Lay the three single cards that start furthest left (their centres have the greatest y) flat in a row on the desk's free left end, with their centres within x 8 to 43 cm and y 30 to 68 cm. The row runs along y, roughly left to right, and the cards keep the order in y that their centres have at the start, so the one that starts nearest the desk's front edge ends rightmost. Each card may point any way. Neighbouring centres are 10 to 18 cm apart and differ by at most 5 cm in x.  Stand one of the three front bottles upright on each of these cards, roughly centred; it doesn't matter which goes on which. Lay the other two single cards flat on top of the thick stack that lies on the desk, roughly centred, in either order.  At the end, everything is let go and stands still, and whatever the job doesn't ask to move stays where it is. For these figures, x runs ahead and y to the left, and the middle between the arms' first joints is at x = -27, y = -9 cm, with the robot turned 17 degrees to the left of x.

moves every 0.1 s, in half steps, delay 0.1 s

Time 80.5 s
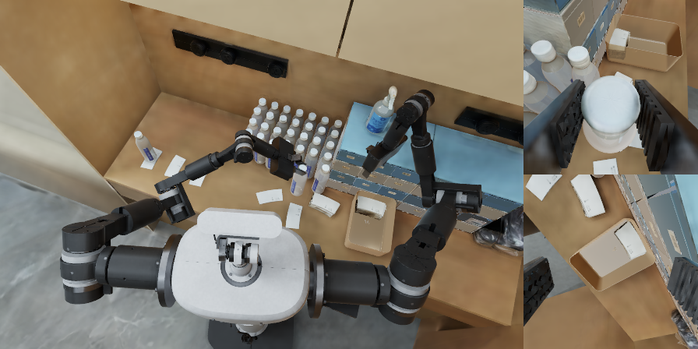C561 R602752389499600496578503562080e647744358 L541774403577563494494498400031e416770375

L355528614492486503490e433530490
L329530616492484501490e423534485
L303532613494482500490e414536480
L286534601496482500490e412534476
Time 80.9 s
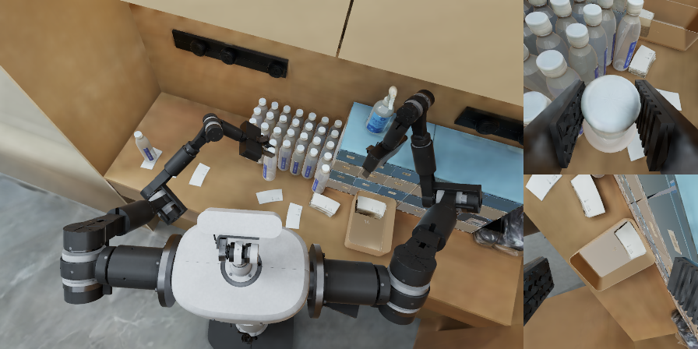C561 R602752389499600496578503562080e647744358 L509779425577564498503493400031e403776372

L271532585496482500490e412532472
L264526568498482498490e414528468
L263522548500484498490e416524466
L273518529504486500490e421518465
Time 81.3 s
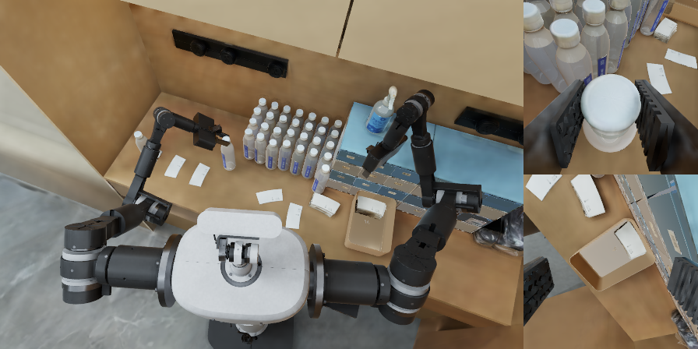C561 R602752389499600496578503562080e647744358 L461785441577563505514491401031e385783366

L288510512506486502490e427514465
L307504497506486502490e436512466
L337502489506490502490e446508470
L367500487506492500490e456506475
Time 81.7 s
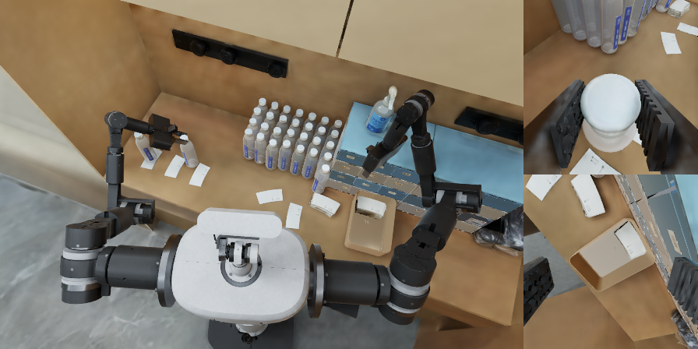C561 R602752389499600496578503562080e647744358 L419786442576563514522496402031e371786359

L407498488506494500490e469504480
L443498490e481502487
L478500495e494500496
L496500500
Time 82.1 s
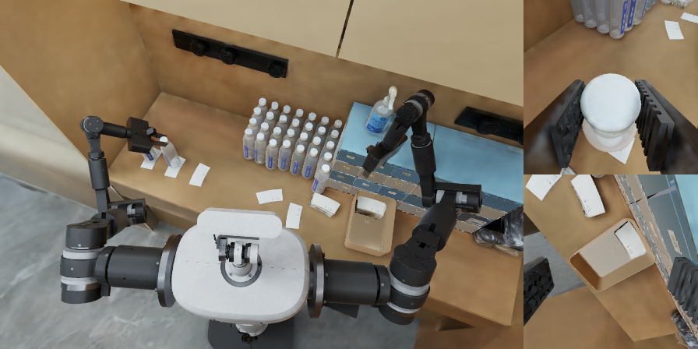C561 R602752389499600496578503562080e647744358 L403786440576562519525499403031e365786356

hold
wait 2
L500512500
L500524500
L500526498
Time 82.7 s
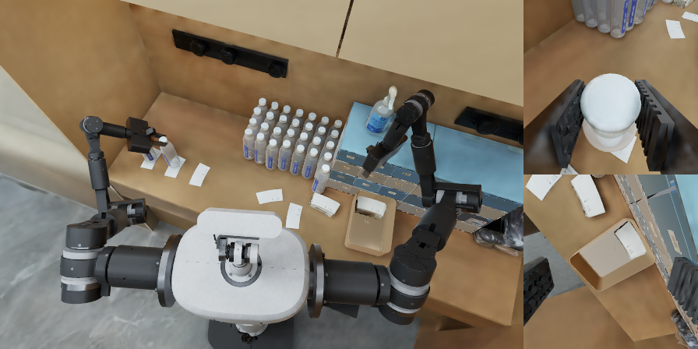C561 R602752389499600496578503562080e647744358 L402787440576562519525500403031e365787356

L500518498
L500514498
L500508500
L500506500
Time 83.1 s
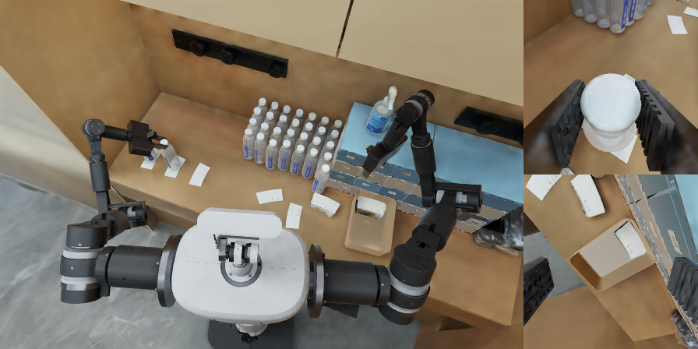C561 R602752389499600496578503562080e647744358 L402791440576562519525499403031e365788354

L500504500500498500523
L500502500500498502523
L500502500500500500512
L502500500
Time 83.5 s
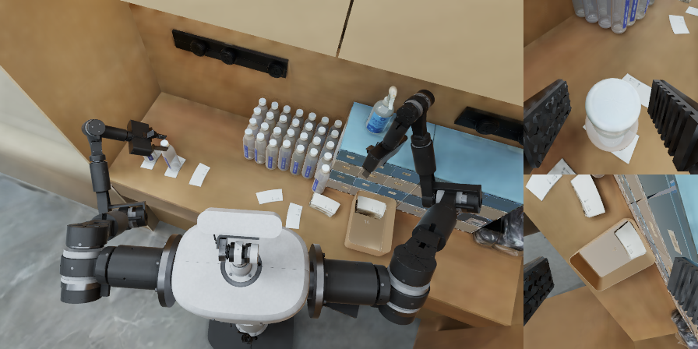C561 R602752389499600496578503562080e647744358 L402791440576562520526500403054e366788354

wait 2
L494490498
L490478497
L490474499
L488472499
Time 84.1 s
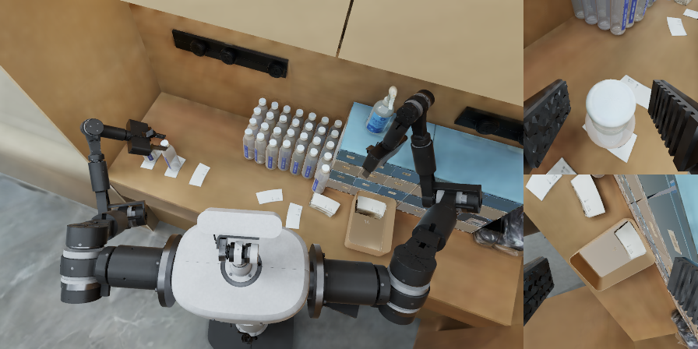C561 R602752389499600496578503562080e647744358 L401788440576562520525500403054e365787354

L488474499
L488474499
L488472497
L488472499e503488516
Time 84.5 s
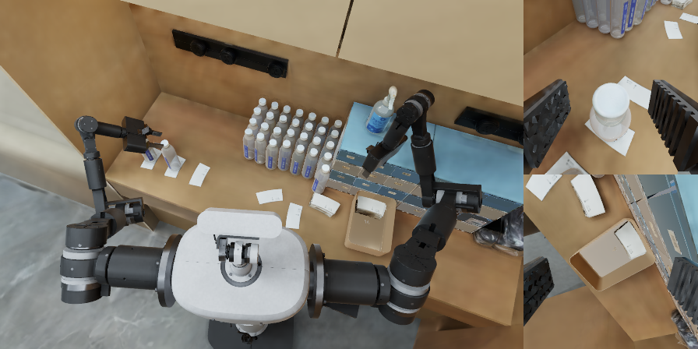C561 R602752389499600496578503562080e647744358 L399783439576562520525500403054e363785356

L492484501e507492512
L500492502
hold
hold
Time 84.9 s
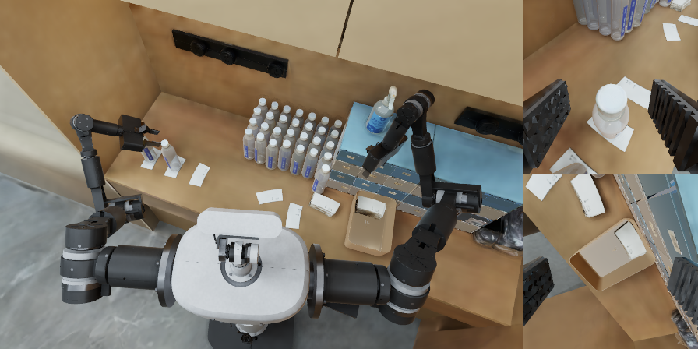C561 R602752389499600496578503562080e647744358 L397780439576562520525500403054e364784358

hold
L508500503e502498504
L533500512500502498500e509496507
L570498523498506494500e517494515
L604498531497508492500e528492524
L637498533497510490500e540490527
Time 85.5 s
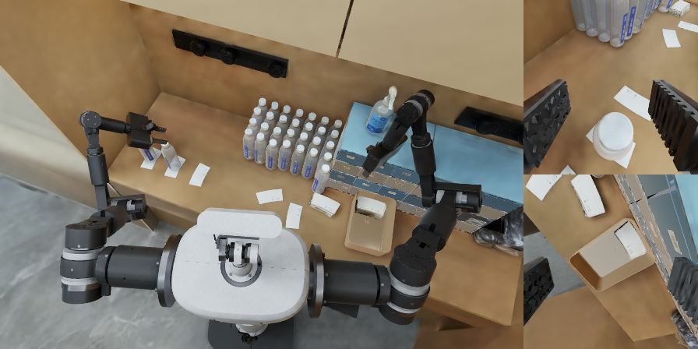C561 R602752389499600496578503562080e647744358 L407780443578560518524499403054e366783360

L664498529495512490500e548486533
L690496525495514490500e557482538
L712494516495516490500e563478540
L726494499493516490500e569474539
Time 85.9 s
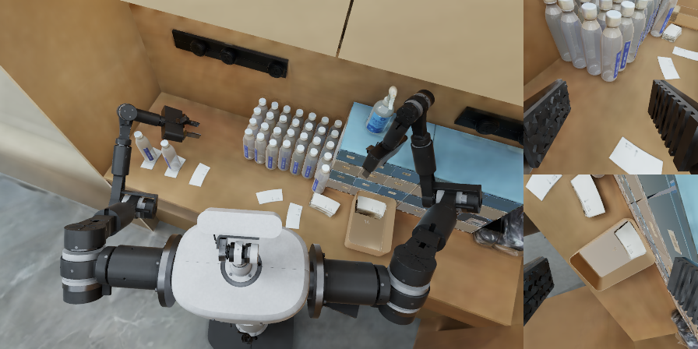C561 R602752389499600496578503562080e647744358 L443779449583554510516494401054e377781367

L735496482495514492500e575472539
L736498464498514494500e579468535
L735498446498516496500e582462535
L720500433500516500500e582458533
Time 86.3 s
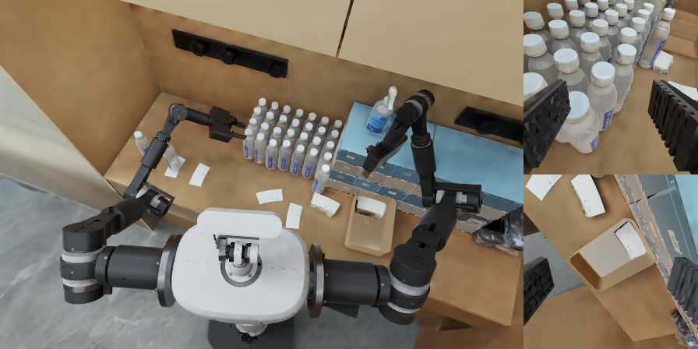C561 R602752389499600496578503562080e647744358 L492779446587549501506490401054e391775374

L707502422504514500500e582458527
L691504415506512500500e580458521
L670510410506512502500e575458517
L645510414506510502500e569458513
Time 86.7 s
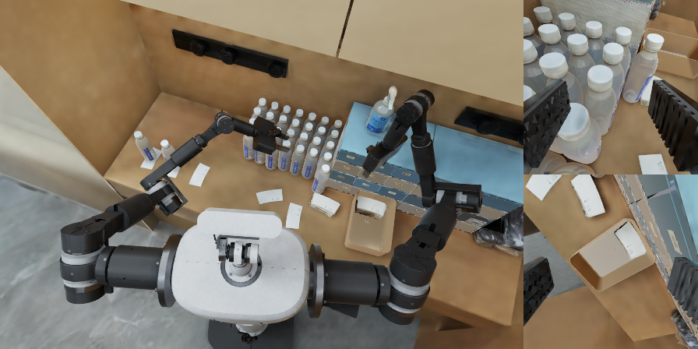C561 R602752389499600496578503562080e647744358 L534780430587549495498492400054e407766380

L623510422508510501500e563462508
L600510431508508501500e554466504
L578508445508506501500e544472503
L551506458506506502500e532480500
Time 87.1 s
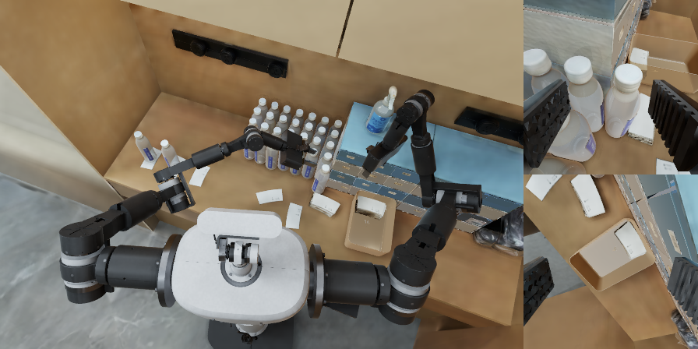C561 R602752389499600496578503562080e647744358 L558782416587550493493498400054e419759381

L528504476e518490501
L511502491e506496500
hold
hold
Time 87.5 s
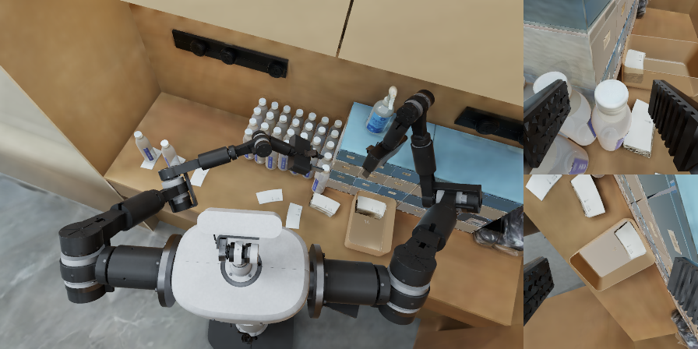C561 R602752389499600496578503562080e647744358 L564783412586550492491500400054e423757381

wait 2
L508508497502500500494
L514514495502500500494
L518520495e526524474
L518524497e532528468
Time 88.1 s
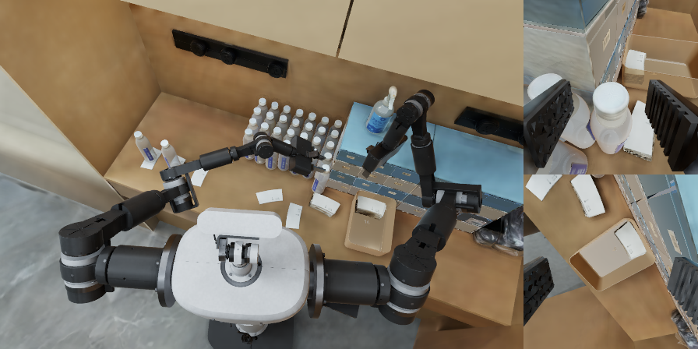C561 R602752389499600496578503562080e647744358 L565785411586550493491501400049e425757380

L522522493
L520522495
L512516497
L508512497
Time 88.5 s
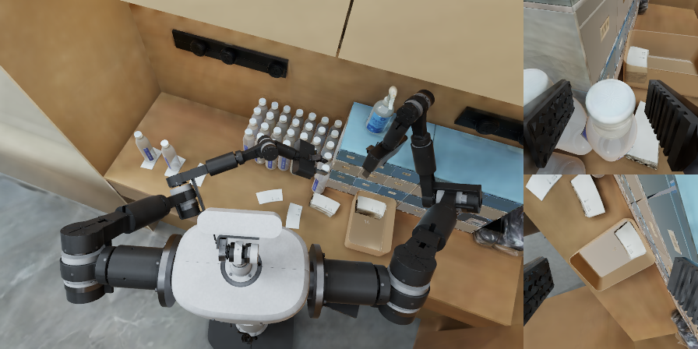C561 R602752389499600496578503562080e647744358 L569790411586551492491501400049e430761376

L508512497e515510485
L506508498498500500471e511510487
L504502498498500498471
L500500500500500500487
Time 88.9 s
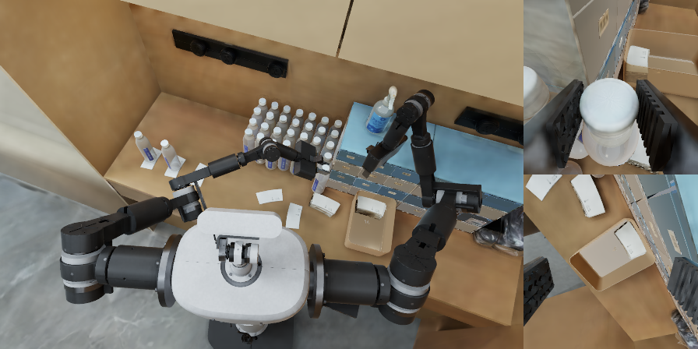C561 R602752389499600496578503562080e647744358 L570791411586550492491500400032e433762374

L500500500500500500489
L500500500500500500489
L500500500500500500489
L500488500
L500476500
L500470500
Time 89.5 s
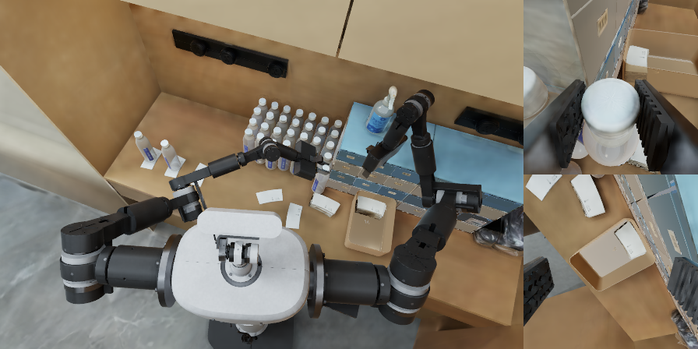C561 R602752389499600496578503562080e647744358 L570791410586551492491500400031e433762374

L500468500
L500470502
L502474502
L496478494
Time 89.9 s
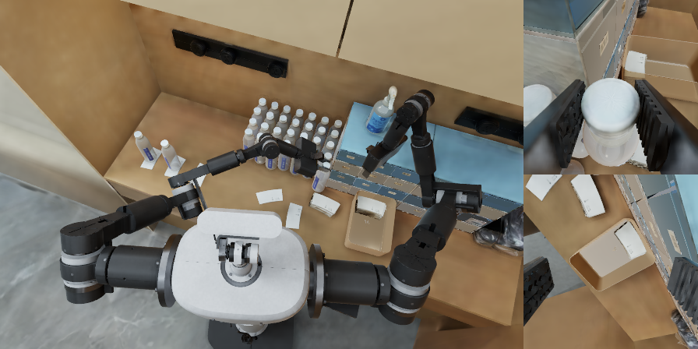C561 R602752389499600496578503562080e647744358 L570785411586551492491500400031e432760376

L491478487
L489478485
L487480485
L487480485
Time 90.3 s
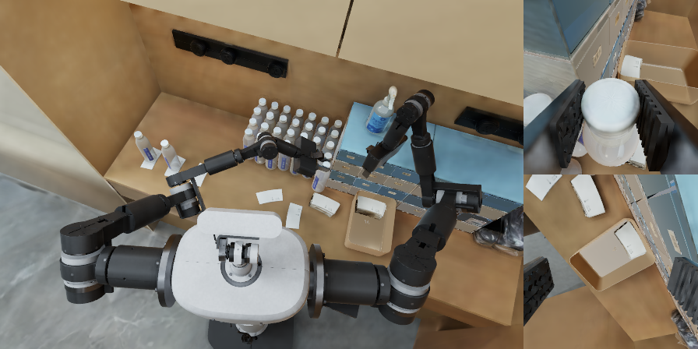C561 R602752389499600496578503562080e647744358 L568780408586550492491499400031e430760377

L487482485e490516495
L487480485e491518493
L489480485
L489482487
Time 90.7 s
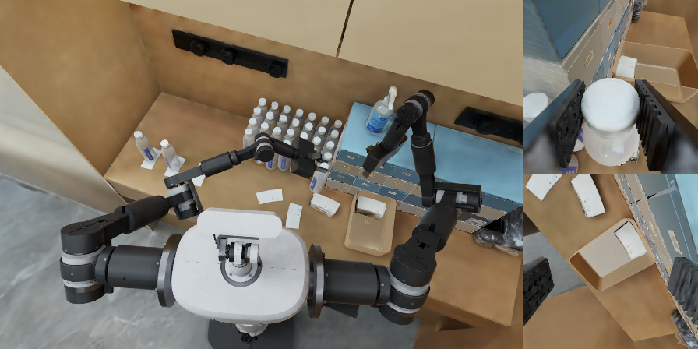C561 R602752389499600496578503562080e647744358 L566777404586551492491500400031e427762376

L489480485
L489480485
L487480485
L487480485
